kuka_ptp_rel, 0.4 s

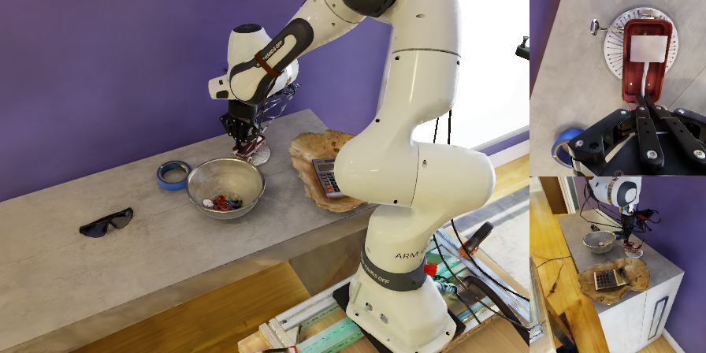R joints -42 41 39 -117 -34 145 -94, 574 4 64, -3 11 -99, -91 -42 -2, 4. Camera -431 562 1032, 62 -39 -68, -53 -85 0

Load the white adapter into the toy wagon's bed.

PTP_REL {A1 -0.03, A2 0.03, A3 0.02, A4 0.04, A5 -0.08, A6 -0.03, A7 0.04}
GRIP(0.1)
